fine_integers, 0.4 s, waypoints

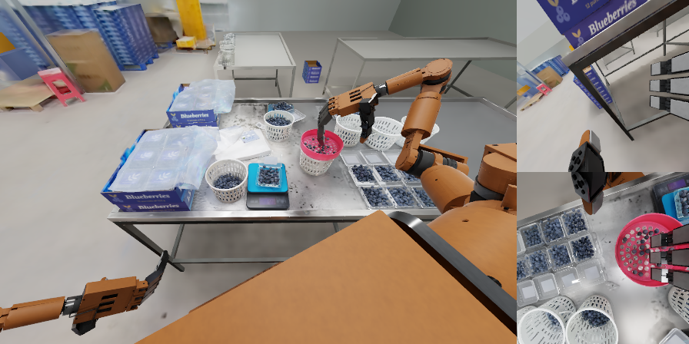R 449 -629 232, -52 -34 -78, -85 17 49, 112, tips -129 -32 146, -221 -159 112, -199 -191 109, -171 -217 97. L 451 383 -80, 91 30 -27, 31 -95 0, 121, tips -132 38 143, -216 178 107, -192 209 104, -161 233 94. Base. Head -26 49. Camera 81 -24 676, 60 -29 -75, -43 -90 0
44905,-62906,23190,16789,-18214,-1431,11209,-12891,-3194,14634,-22150,-15881,11227,-19887,-19116,10935,-17093,-21679,9716,45064,38343,-7971,-23360,-3800,-17651,12100,-13150,3761,14323,-21611,17765,10682,-19162,20887,10426,-16111,23252,9358,0,0,0,-4487,8490

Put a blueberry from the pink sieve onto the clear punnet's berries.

44991,-62984,22771,16918,-18133,-1353,11183,-12926,-3222,14613,-22166,-15888,11206,-19863,-19099,10947,-17124,-21700,9688,45052,38345,-7991,-23365,-3799,-17640,12100,-13150,3746,14329,-21574,17738,10715,-19134,20864,10455,-16026,23180,9441,0,0,6,-4489,8470
